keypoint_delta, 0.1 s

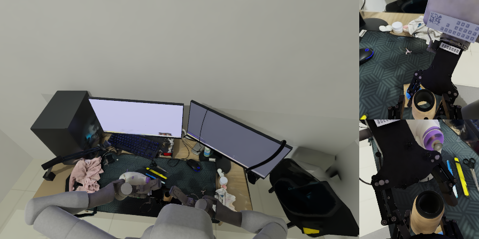R -34 1065 346, -73 58 36, 44 0 90, 49. L -34 1019 346, 83 55 8, 9 0 -100, 66. Camera 1168, 2 73 68, 100 -3 0

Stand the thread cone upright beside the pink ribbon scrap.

R527500501505501512494501488 L480493495500500500500499500
